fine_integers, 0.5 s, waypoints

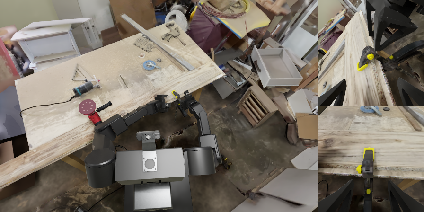R 528 -226 63, 78 40 -48, 47 -88 1, 53. L 505 -124 83, 54 -73 -42, -73 -15 -67, 77. Camera -172 -40 1214, 49 -1 -87, -7 -100 -2
52763,-22571,6311,-24392,-6136,-14580,5271,50460,-12363,8338,16581,-20095,16543,7738

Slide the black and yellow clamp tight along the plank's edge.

54770,-20642,4802,-24292,-6151,-14399,1729,46942,-6952,11392,19281,-17413,17335,8402
